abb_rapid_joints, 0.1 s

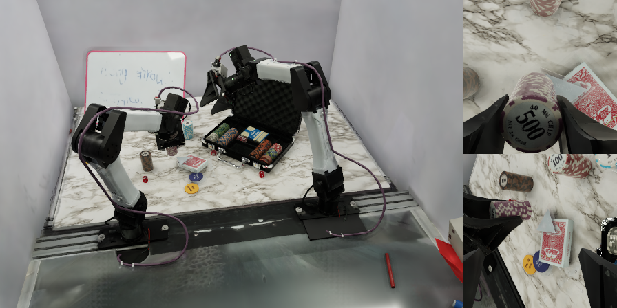R joints 26 116 99 -29 -47 18, 390 22 187, 13 87 -48, 50 -47 -72, 84. L joints -35 76 45 -19 -26 -31, 300 167 97, 73 3 -69, 8 -100 4, 40. Camera -797 143 928, 77 -13 -63, -17 -99 0
T_ROB_R: MoveAbsJ [25.8,116.1,99.3,-29.0,-46.5,18.3], vmax, fine, tool0;
T_ROB_R: g_MoveTo 84.4;
T_ROB_L: MoveAbsJ [-35.3,75.8,44.9,-18.6,-25.9,-31.2], vmax, fine, tool0;
T_ROB_L: g_MoveTo 39.9;

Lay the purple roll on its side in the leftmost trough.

T_ROB_R: MoveAbsJ [25.7,116.3,99.4,-29.0,-46.4,18.2], vmax, fine, tool0;
T_ROB_R: g_MoveTo 85.8;
T_ROB_L: MoveAbsJ [-35.3,73.6,39.9,2.4,-19.1,-19.1], vmax, fine, tool0;
T_ROB_L: g_MoveTo 0.0;
